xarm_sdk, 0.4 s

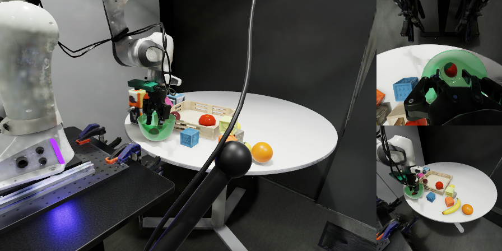R 405 18 59, -20 -1 -98, 0 100 -1, 61. Camera -168 -680 437, 69 62 -39, 67 -74 0
arm.set_servo_cartesian([405.0, 17.7, 59.4, -179.2, -11.7, 179.8])
arm.set_gripper_position(615)

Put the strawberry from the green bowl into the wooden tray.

arm.set_servo_cartesian([404.8, 23.1, 41.1, -180.0, -10.9, 179.2])
arm.set_gripper_position(612)
